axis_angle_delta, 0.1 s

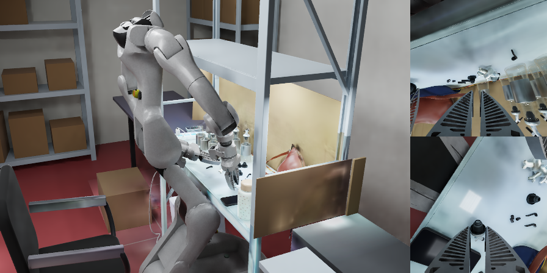R 357 -68 35, 26 13 -96, 78 55 29, 32. L 354 126 76, 89 -17 -41, 24 96 14, 16. Camera -409 -1583 893, 35 87 -34, 93 -38 0

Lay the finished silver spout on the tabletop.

right position: -0.3 0.0 -0.3; rotation: 0.50 0.87 0.00 0.5; gripper: 0.0
left position: 0.0 0.0 0.0; rotation: -0.24 0.46 -0.85 0.1; gripper: 1.6
